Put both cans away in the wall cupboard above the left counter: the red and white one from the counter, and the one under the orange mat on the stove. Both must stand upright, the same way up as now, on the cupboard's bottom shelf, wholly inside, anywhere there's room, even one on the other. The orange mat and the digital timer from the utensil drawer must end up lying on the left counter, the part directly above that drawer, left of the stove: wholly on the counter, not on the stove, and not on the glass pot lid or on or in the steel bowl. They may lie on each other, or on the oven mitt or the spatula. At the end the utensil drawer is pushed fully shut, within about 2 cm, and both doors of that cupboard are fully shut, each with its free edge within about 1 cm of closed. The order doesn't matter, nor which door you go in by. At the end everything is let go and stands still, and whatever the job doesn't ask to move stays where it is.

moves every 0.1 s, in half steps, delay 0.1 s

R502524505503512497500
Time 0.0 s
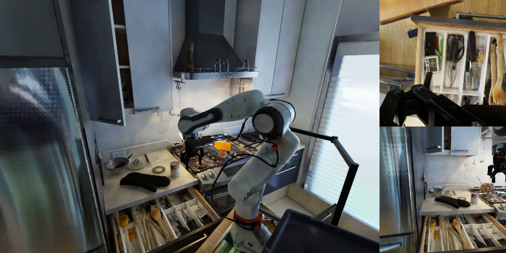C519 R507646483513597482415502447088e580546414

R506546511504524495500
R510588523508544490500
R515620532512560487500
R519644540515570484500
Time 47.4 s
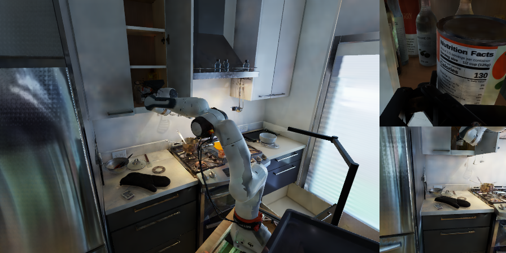C519 R414556598433512573574501567076e525571468

R478464506511500504490
R482470501507500505490
R484480502506500502490
R485488500
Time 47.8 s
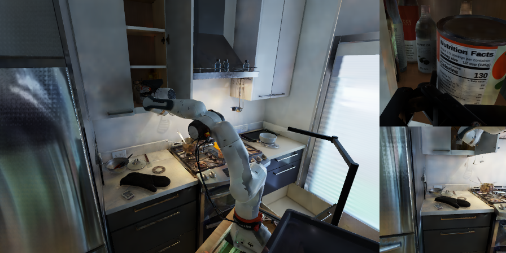C519 R413553599434509574575500566076e522574469

R486490498
R492490499
R500490500
R504492501
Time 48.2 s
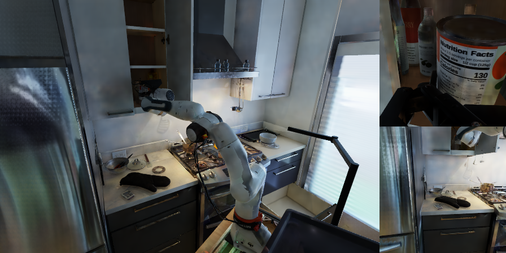C519 R410552599433507574574500567076e520577469

R506496500
R504500500
R504504500
R503504499
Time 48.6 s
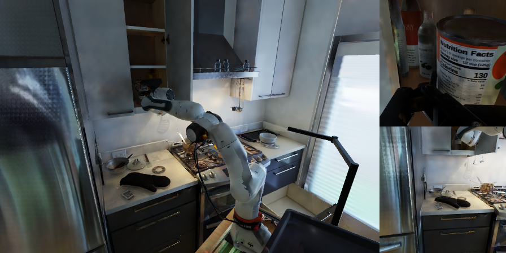C519 R411551599433507574574500567076e520577470

R504504500
R504504500
R503504499
R503504499
R501504496
R500502496
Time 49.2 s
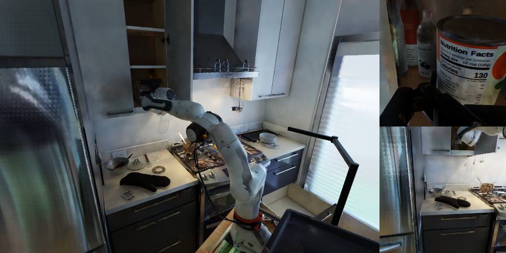C519 R411551599434507574575499567076e520577470

R500500496
R500498496
R501498496
R501498496
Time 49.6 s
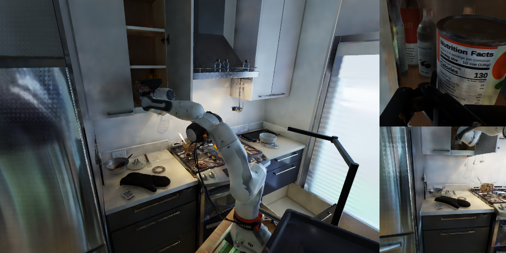C519 R411552599433507574574499567076e520577470

hold
hold
hold
hold
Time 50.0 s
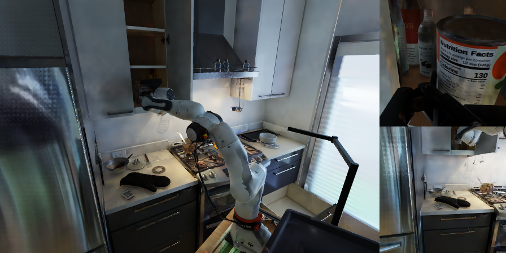C519 R411551599433508574574500567076e520576469

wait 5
R490514513
R480528524
R469544535
R458554546
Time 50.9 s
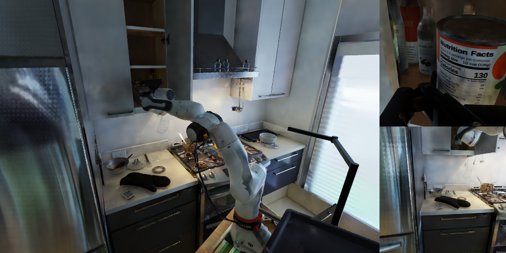C519 R410554600433509574574499567076e519578471

R458550546
R461542543502500505490
R467530530504500506490e461612543
R471520519504500506490e468598532
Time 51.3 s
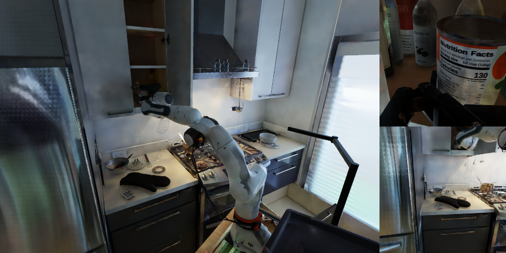C519 R407563606434510574575500567076e516587475

R471514508505498504490
R464512494507496503490
R465506490506496500490
R473504491506498500490
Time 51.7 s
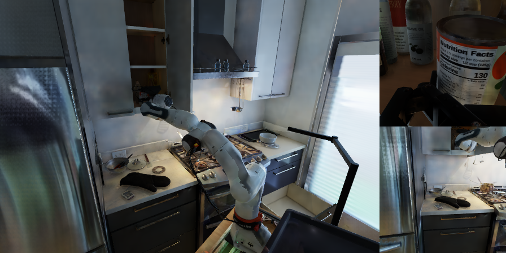C519 R406566608434509574575501566076e514593477

R479500494
R481500493
R481500493
R481500493
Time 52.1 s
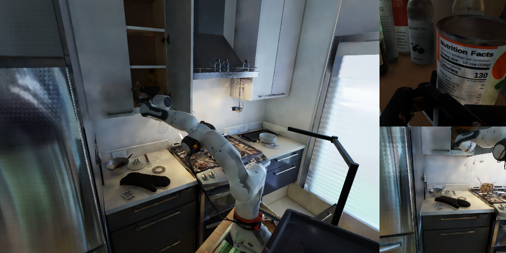C519 R406565608434508575575500566076e513596478

R481500493
R485500494
R489500496
R496500499
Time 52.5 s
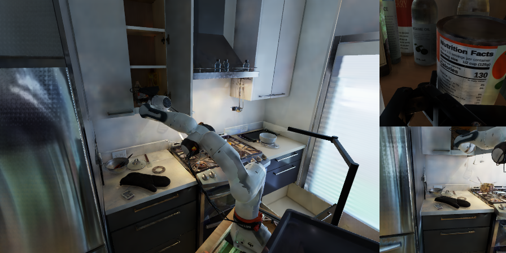C519 R404565607433507574574499567076e512598479

hold
R504502501
R505502504
R505502504
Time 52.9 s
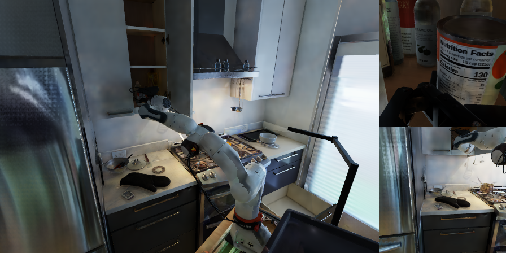C519 R403565607433507574574500567076e512599479

R505502504
R505502504
R505502504
R506502502
R504502501
hold
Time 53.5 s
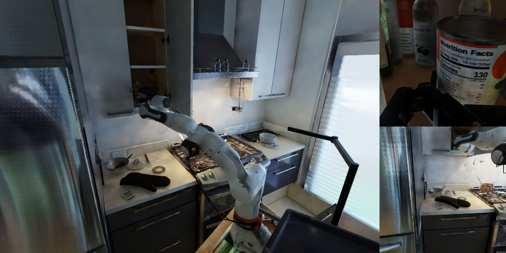C519 R403565607433507574574500567076e512599479

hold
hold
R501502498500500500514
R501502498500500500512
R501502498500500500512
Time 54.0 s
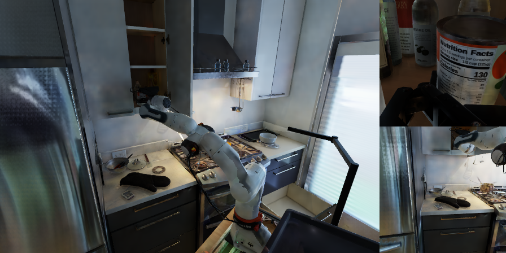C519 R404565607433507574574501567082e512599479

R501500498501500498506
R498500499
hold
R496502499
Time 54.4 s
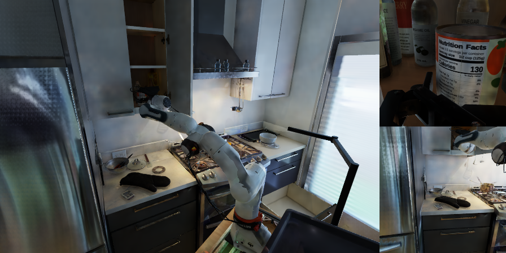C519 R404565607433507574574501567088e512598479

R496502499
hold
hold
hold
R515500484499500497500
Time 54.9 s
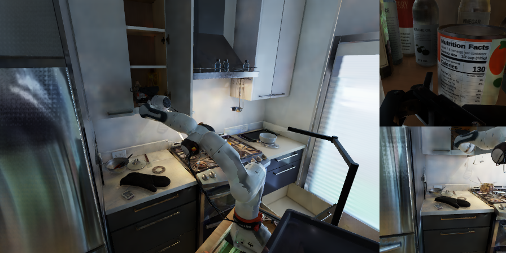C519 R404565607433507574574500567088e512597478

R530500469497500497500
R547498448491498494500
R556494425485496490500
R573494400479494483500
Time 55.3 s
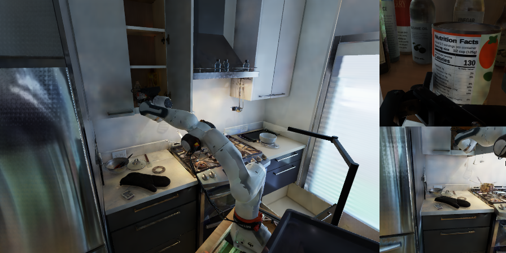C519 R408565605434508574575499567088e515586472

R588498382476494480500
R605530374473494476500
R618582377469492470500
R628658385469492464500
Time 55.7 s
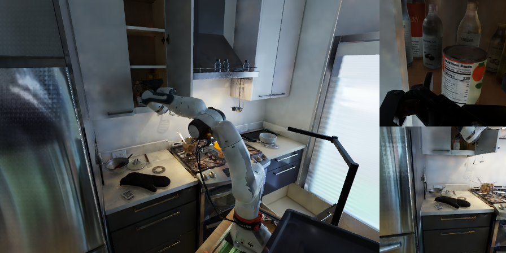C519 R417551589432513572573498569088e526566460

R632710391471490458500
R628728390476488458500
R622706383484486464500
R617660381493486469500
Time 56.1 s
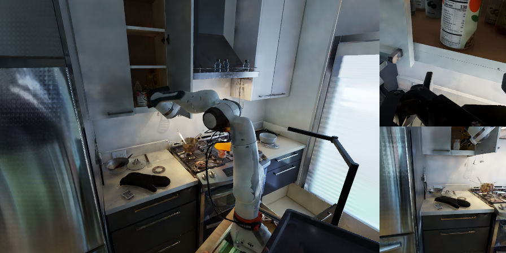C519 R434581577434535566569493572088e541553448

R613630384498486473500
R614616393502486475500
R615612402503486475500
R622608417506488474500
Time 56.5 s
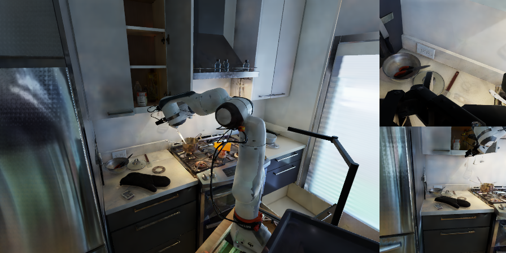C519 R449604561435546561562484577088e552548441

R625604430509488473500
R636596451511490472500
R644590469516492472500
R652576492520494471500
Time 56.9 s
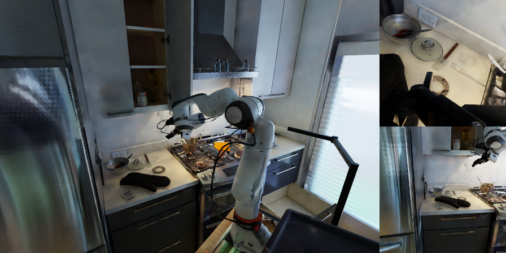C519 R469624552441554560554472579088e560545436

R655566511524496473500
R657550533528498474500
R659538549529500475500
R658528563534500475500
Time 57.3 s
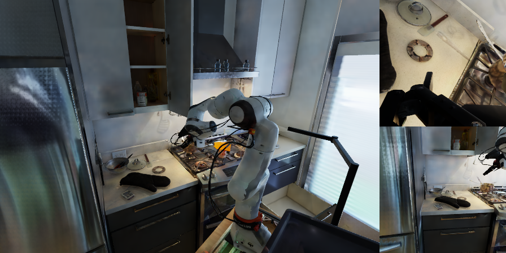C519 R494637554450557565547455576088e564545433

R657522572536502476500
R656520578536502476500
R657520582538504476500
R653526585538504476500
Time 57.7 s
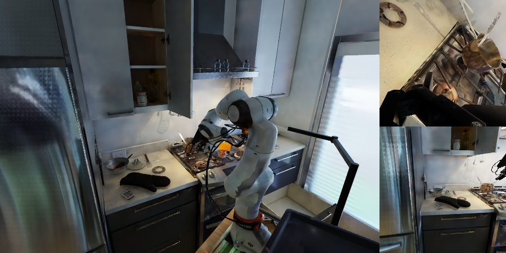C519 R519643563458552574540437567088e565545434

R654536590538504476500
R653548596538504476500
R654556601537506478500
R655564603539506479500
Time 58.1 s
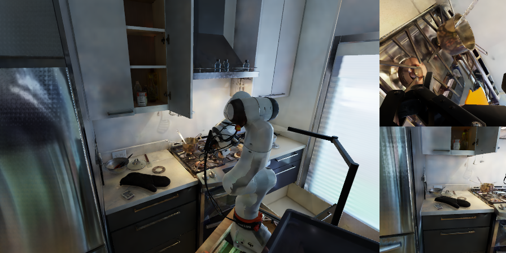C519 R541649574464542583531421553088e566546440

R653570607541508480500
R652578609541508480500
R652582611541506480500
R647582613538506481500
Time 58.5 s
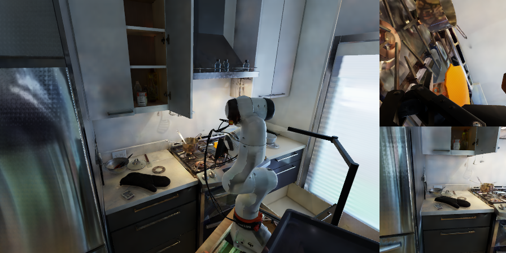C519 R563659585470527591524410535088e568550456

R640582612537506483500
R615570600530504484500
R594560587525502486500
R559538567516500491500e524560579
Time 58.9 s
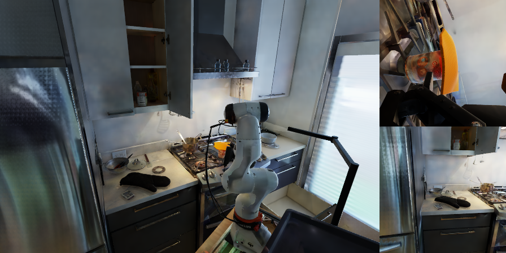C519 R580670595474515595518404520088e571559473

R534518550510500496500e520538547
R517504537507500499500
R510494528
R508492523
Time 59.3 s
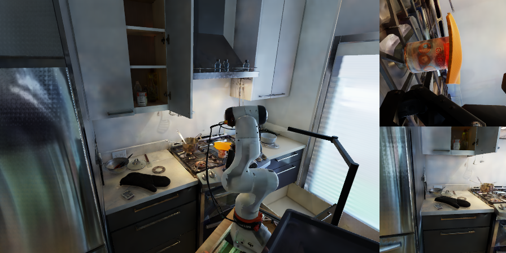C519 R583673599474512596516403517088e573564480

R511494522
R510498517
R508504512
R504506506
